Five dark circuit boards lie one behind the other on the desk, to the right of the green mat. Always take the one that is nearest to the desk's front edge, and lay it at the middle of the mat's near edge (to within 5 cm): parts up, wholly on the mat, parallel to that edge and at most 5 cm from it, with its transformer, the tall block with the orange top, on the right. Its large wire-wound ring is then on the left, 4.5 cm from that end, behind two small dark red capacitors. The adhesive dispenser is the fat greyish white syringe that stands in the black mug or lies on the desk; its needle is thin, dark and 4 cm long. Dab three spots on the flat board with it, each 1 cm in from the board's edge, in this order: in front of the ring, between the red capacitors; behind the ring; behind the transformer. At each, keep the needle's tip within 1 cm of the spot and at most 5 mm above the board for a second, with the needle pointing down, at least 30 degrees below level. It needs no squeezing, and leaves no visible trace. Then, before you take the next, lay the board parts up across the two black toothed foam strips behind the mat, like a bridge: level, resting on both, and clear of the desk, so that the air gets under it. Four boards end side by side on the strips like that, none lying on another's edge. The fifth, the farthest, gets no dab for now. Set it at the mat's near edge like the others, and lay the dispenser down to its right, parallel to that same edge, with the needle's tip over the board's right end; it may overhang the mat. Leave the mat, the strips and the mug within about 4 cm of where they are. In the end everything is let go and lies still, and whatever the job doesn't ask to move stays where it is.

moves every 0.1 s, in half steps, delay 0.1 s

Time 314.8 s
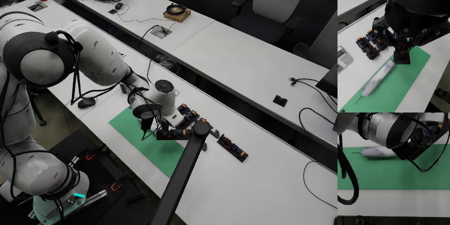C555 R497714367500600500497500600023e427562334

R610524512498456500490
R610524512500456500490
R612526512500456500490
R614526511500456500490e565560524
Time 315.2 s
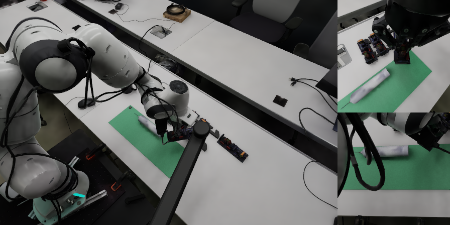C555 R510713366500600500478500598023e433566334

R612528510500456500490e565562524
R614528513500456500490
R616530513500454500490
R614530513500456500490
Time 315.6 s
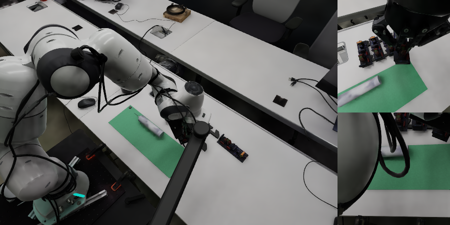C555 R524712364501600500460500592023e440571334

R616534513500456500490
R615538515500454502490
R599540516500460502490
R583554523500466502490
